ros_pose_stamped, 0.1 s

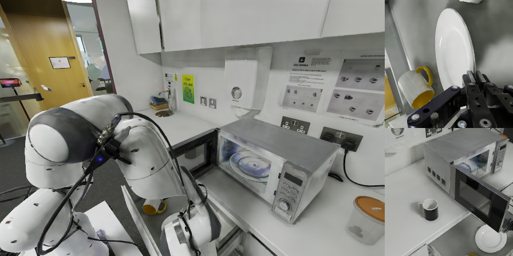R 310 -207 -127, 40 63 -66, -37 -55 -75, 6. Camera 44 -541 593, 66 63 -42, 68 -73 -3
pose: {position: {x: 0.3099, y: -0.2070, z: -0.1269}, orientation: {x: -0.873, y: 0.264, z: -0.112, w: 0.394}}
gripper: {position: 0.0062}

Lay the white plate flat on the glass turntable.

pose: {position: {x: 0.3093, y: -0.2382, z: -0.0918}, orientation: {x: -0.848, y: 0.274, z: -0.139, w: 0.431}}
gripper: {position: 0.0000}
